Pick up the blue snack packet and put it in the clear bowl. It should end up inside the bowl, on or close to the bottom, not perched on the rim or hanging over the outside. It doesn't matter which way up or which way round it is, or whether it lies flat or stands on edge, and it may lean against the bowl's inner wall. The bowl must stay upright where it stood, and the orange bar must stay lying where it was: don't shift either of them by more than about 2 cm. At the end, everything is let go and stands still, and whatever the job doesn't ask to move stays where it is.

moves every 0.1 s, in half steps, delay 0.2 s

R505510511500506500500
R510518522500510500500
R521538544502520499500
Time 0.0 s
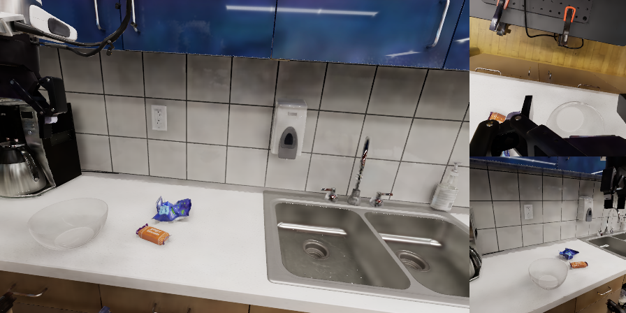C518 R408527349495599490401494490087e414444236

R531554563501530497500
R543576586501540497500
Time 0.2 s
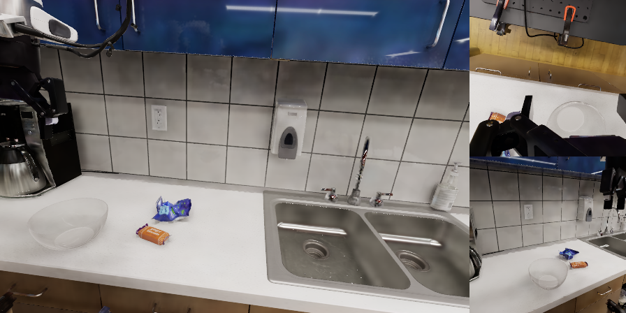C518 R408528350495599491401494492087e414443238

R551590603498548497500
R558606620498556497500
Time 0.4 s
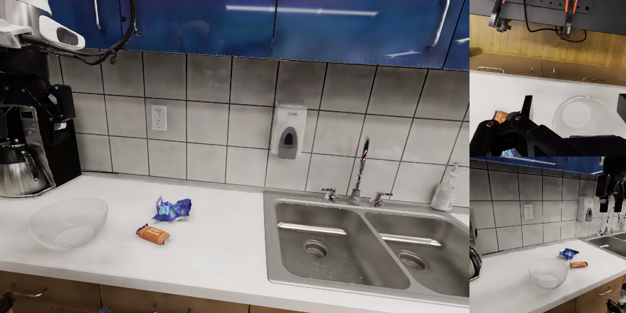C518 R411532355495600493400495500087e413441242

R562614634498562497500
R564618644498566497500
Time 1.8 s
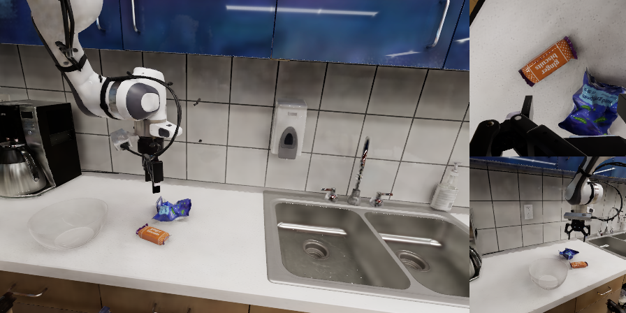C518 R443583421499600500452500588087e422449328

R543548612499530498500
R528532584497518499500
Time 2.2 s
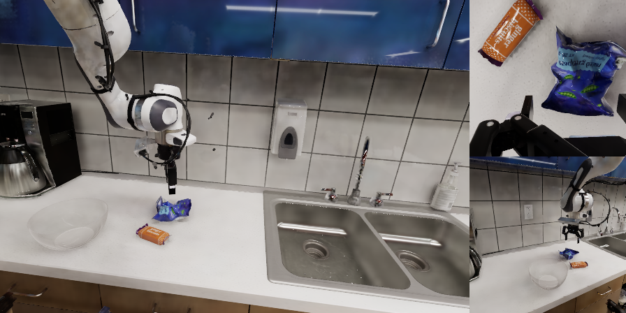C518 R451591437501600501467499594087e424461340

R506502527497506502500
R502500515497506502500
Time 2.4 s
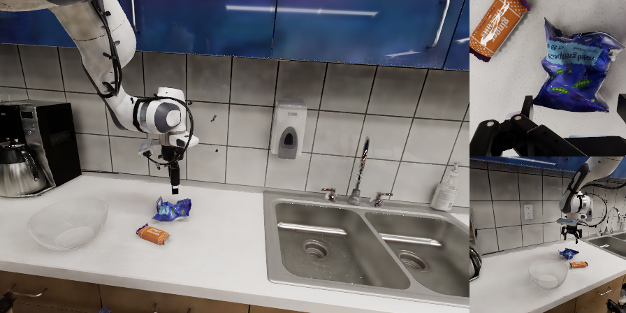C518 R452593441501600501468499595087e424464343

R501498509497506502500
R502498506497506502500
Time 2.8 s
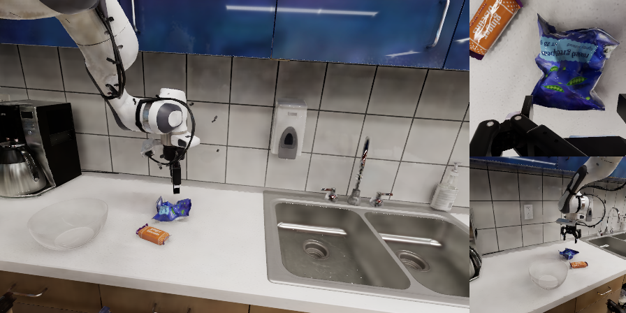C518 R452593442500600501468499595087e425465344

R500500504
hold
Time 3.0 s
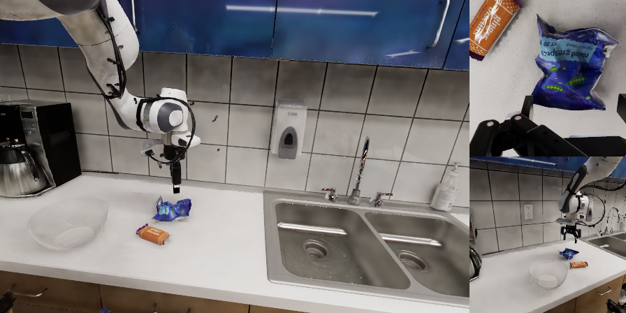C518 R452593442500600500469500595087e425466344

hold
hold
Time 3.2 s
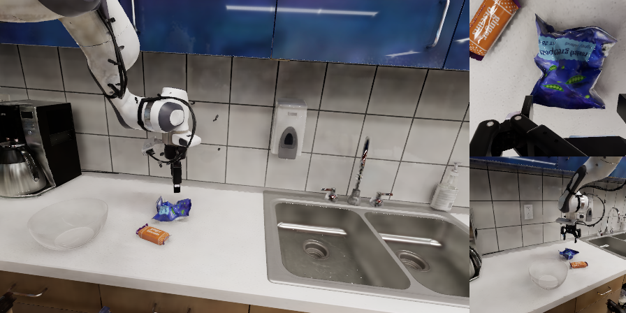C518 R452593443500600500470500595087e425466344

hold
hold
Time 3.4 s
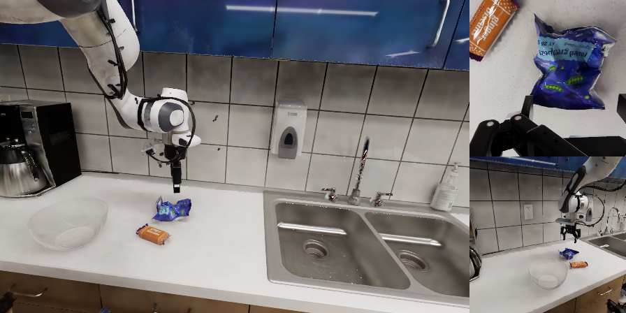C518 R452593443500600500470500595087e425466345

hold
hold
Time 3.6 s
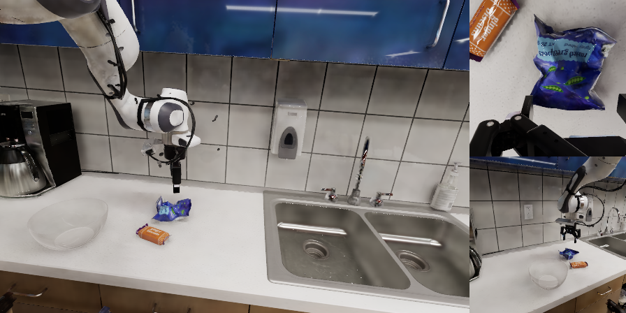C518 R452593443500600500470500595087e424466345

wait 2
R499522491500500500460
R499546484502502499460
R498566482502504499460
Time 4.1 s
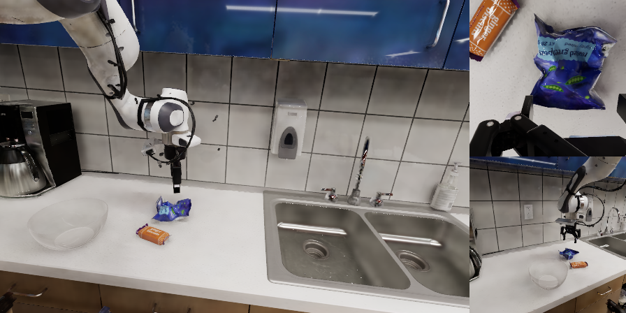C518 R452593443500600500470500595084e424467345

R500574486502506499467
R500568493503504498476
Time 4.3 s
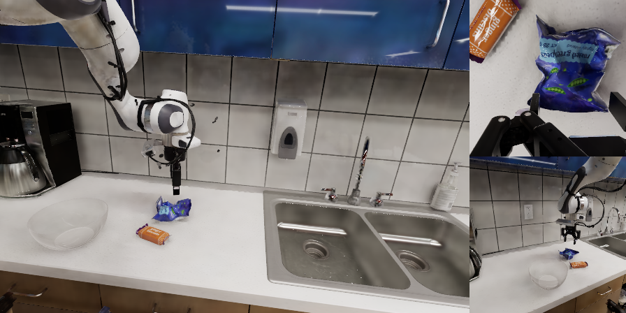C518 R452596441499600498471501596065e425468346

R501556497505504497486
R501536502506502498500
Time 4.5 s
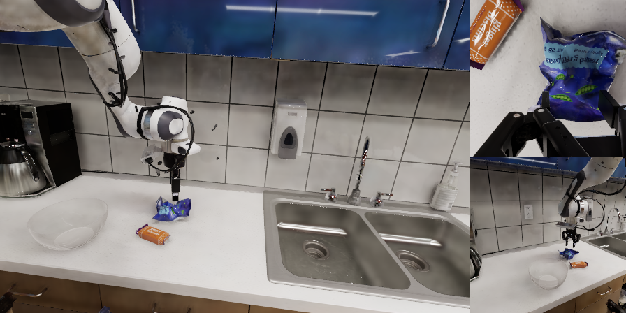C518 R452602440499600497472502596046e425470347

R500528504506502498500
R502522506506502498500
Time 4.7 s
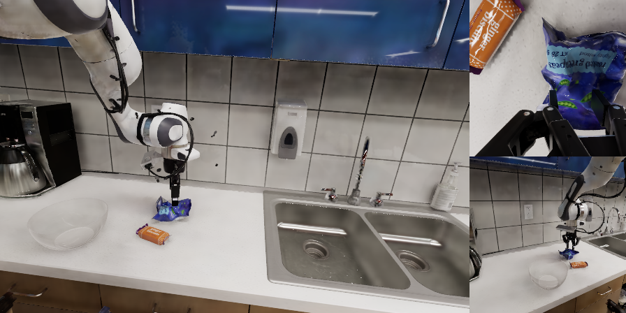C518 R452606439499600497473502596041e425472348

R502522506506502498500
R503524508506500498500
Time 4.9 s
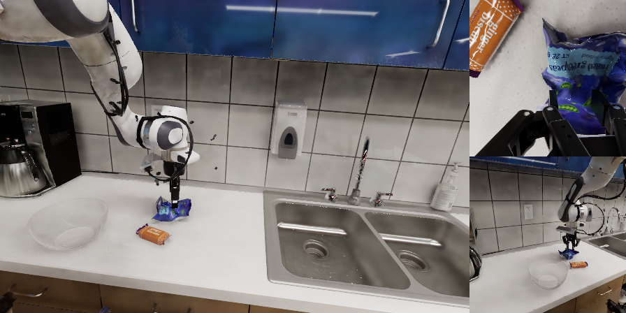C518 R452607439499600497473502596041e425472348

R503526508
R501528509
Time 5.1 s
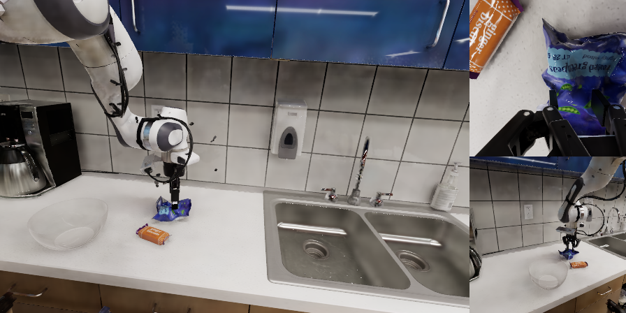C518 R452608439499600497473502596041e425473349

R502524511
R502518511
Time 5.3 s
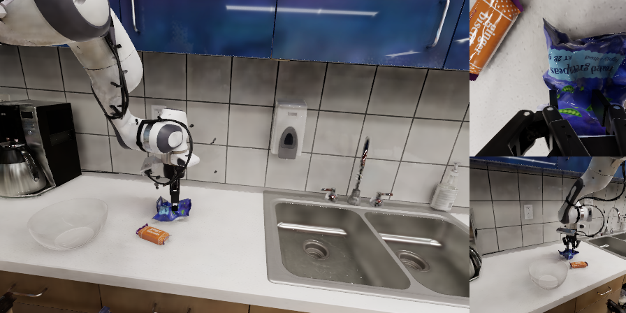C518 R452610439499600497473502596041e425474349

R500512512
R500512512
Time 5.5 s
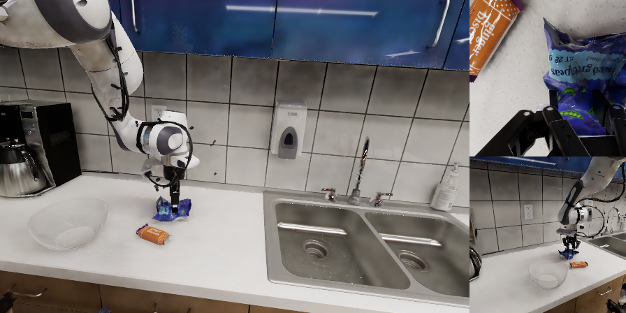C518 R452610439500600498473502596041e425474349

R500512512
R500512512
R500512507
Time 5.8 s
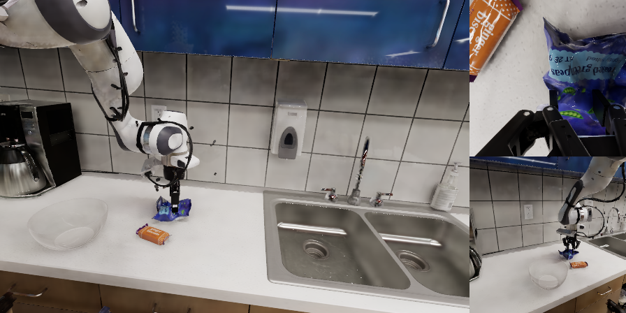C518 R452610439500600498473502596041e425474349

R499510506
R498510501
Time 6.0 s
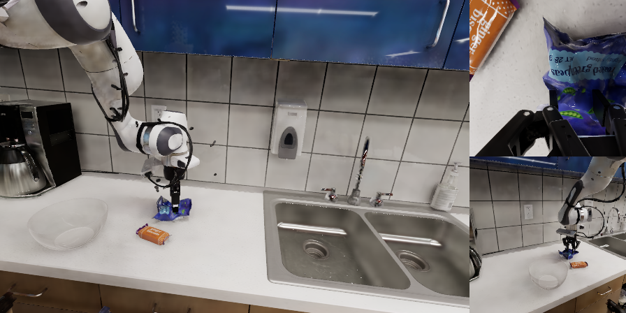C518 R452610440500600499473501596041e425474350

R497510499
R496508498
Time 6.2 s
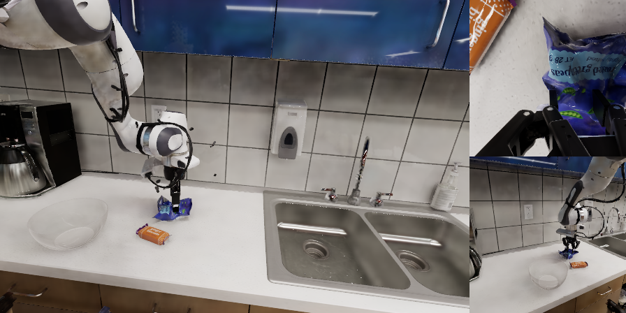C518 R452611440500600500473500596041e425475350

R496506498
R496502498
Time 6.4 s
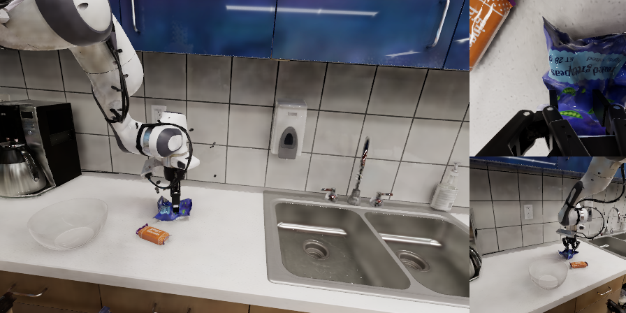C518 R452611440500600500473500596041e425475350

R496500498
hold
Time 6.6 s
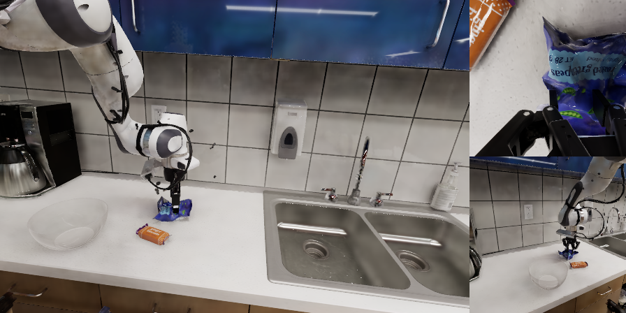C518 R452612440501600500473500596041e425475350

hold
hold
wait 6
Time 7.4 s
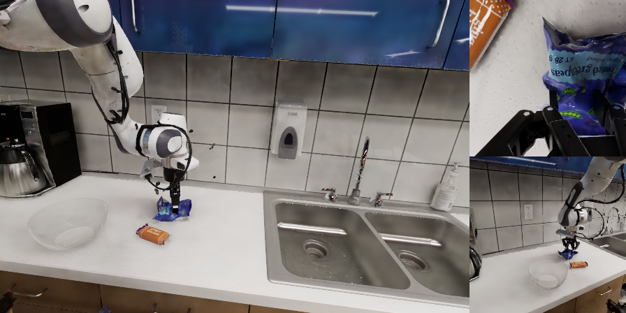C518 R452612440500600500473500596041e425475350

R501498497498500501460
R501498497498500501460
R502498496497500499462
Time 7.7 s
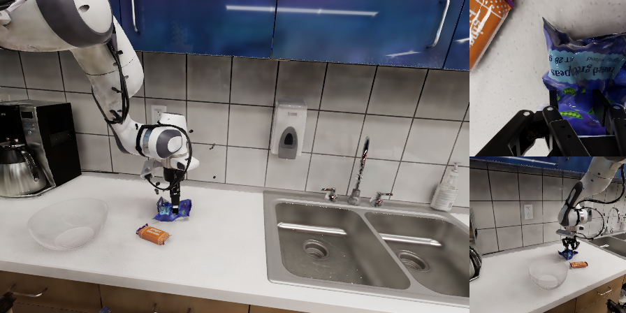C518 R452612440500600501473499596038e425475350

R506498494497500499472
R507498493497500499482
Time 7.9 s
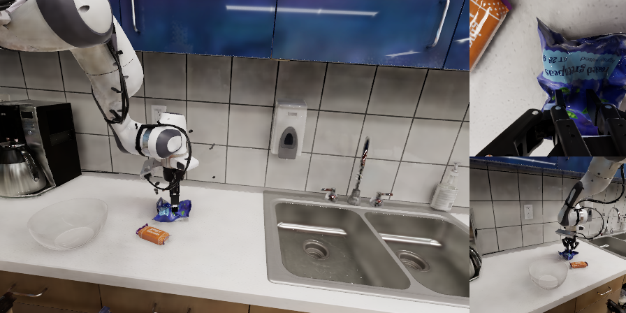C518 R451612441500600501473499596019e425475350

R507498493497500499486
R506498494499500498488
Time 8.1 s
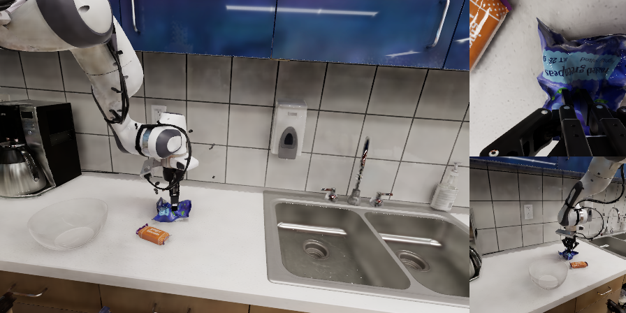C518 R451612441500600501473499596012e425475350

R506498494499500498489
R506498494499500498489
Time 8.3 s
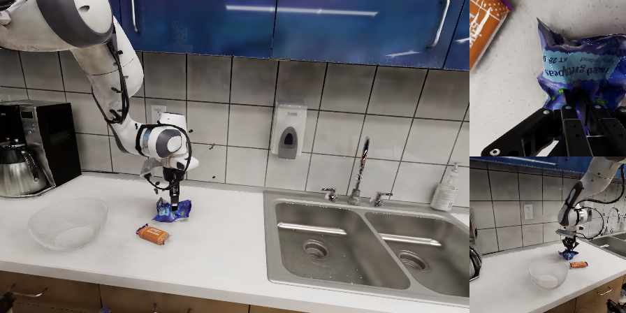C518 R451612440499600500473500596011e425475350

R506498494
R504498495
R505498497
R503498498
hold
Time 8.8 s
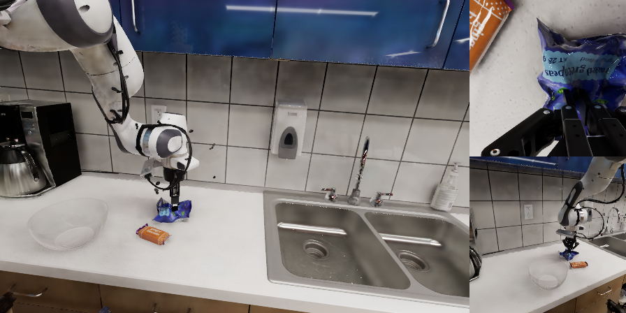C518 R452612440500600500473500596011e425475350

hold
R500484500
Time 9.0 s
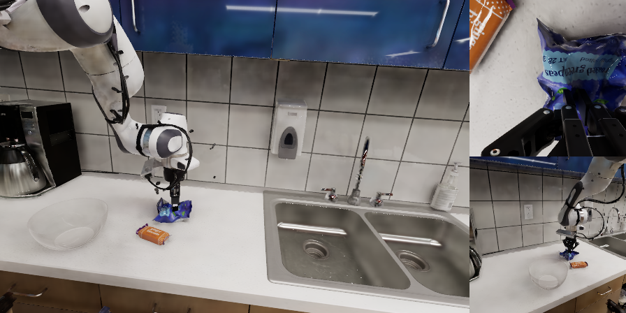C518 R452612440500600500473500596011e425475350

R500470500
R497444499
R494416502
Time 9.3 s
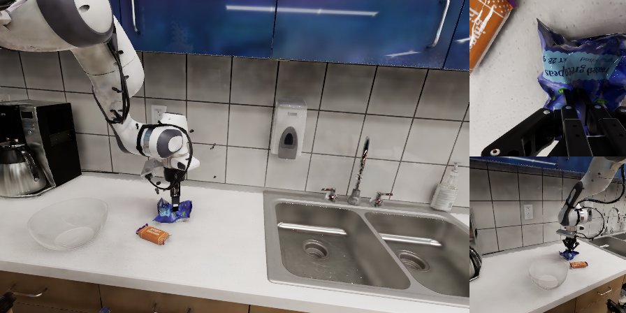C518 R452612440500600499474500596011e425475350

R483380499
R471354495
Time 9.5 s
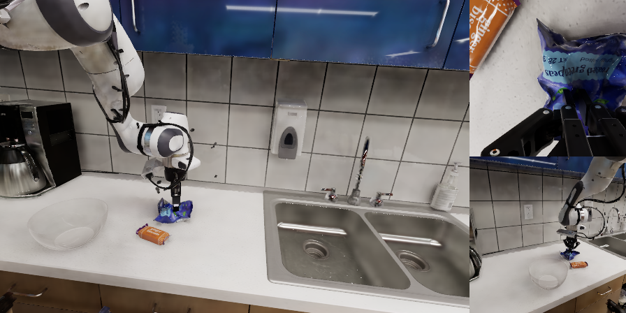C518 R453610439500600499474501597012e425473349

R441348474
R416350454
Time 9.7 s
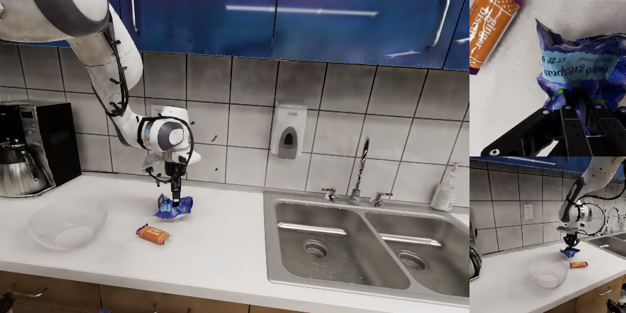C518 R452602439500600499474501596012e424469346

R384382429
R363412412
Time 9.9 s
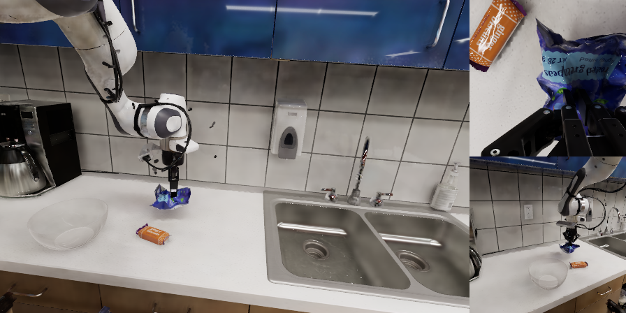C518 R448592438499600499472501596011e422463342

R351446401
R348468400505504497490
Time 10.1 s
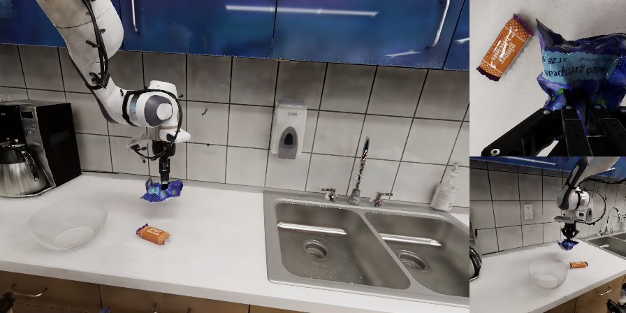C518 R439586433499600498471501596011e418456336

R352480405507504496490
R354484408510506496490
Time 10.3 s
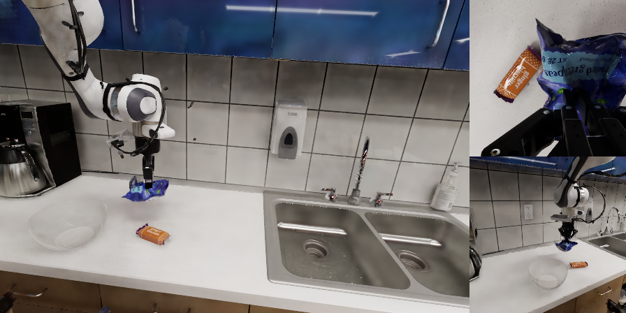C518 R428584425499600496471504596011e414451331

R355482414510506496490
R356480419511506498490
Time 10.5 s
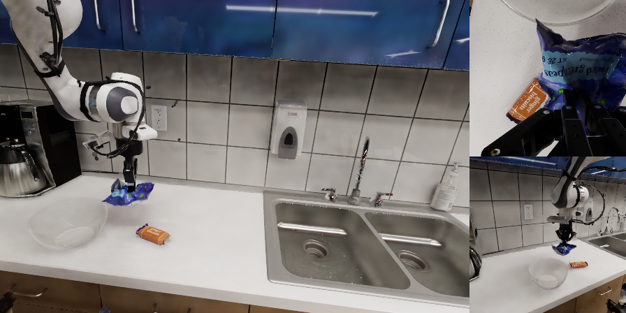C518 R417585417499600495471505596011e411447327

R369478429512504497490
R380478439513504499490
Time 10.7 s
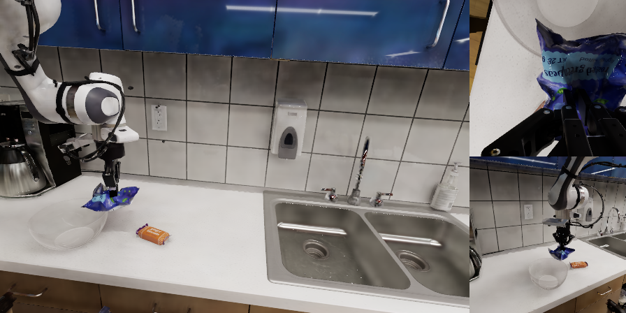C518 R406586410500600494471505596011e408445323

R402478454513504499490
R418478465512506500490
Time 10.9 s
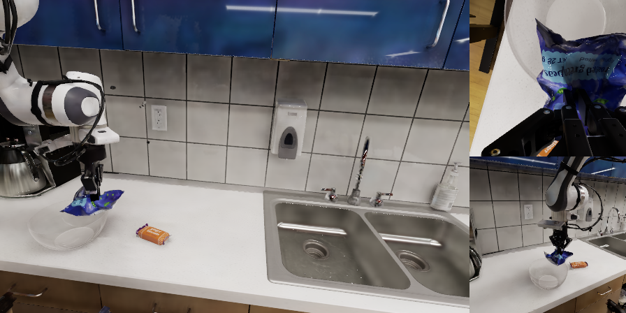C518 R397586403500600494471505596011e406443319

R440478481512506500490
R454478494513506501490
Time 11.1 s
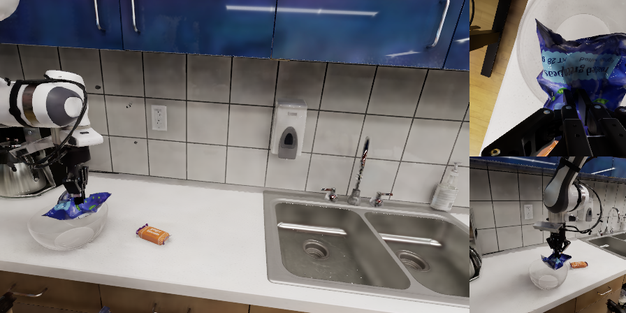C518 R391586399501600495471505596011e405442317

R468478506513504501490
R478480514513504501490
